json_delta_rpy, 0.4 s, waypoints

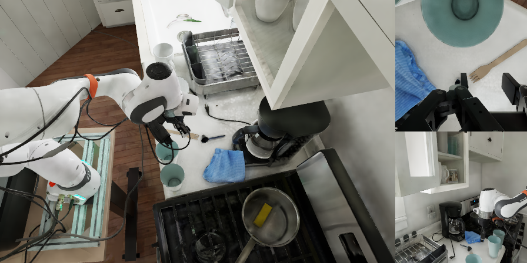R 432 118 149, 11 -2 -99, -54 83 -8, 48. Camera 457 -324 1017, 4 45 -89, 100 -7 1

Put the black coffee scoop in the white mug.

{"arm": {"position": {"x": 92.9, "y": 21.5, "z": -80.9}, "rotation": {"roll": 5.4, "pitch": -0.2, "yaw": -19.6}, "grip": 0.53}}
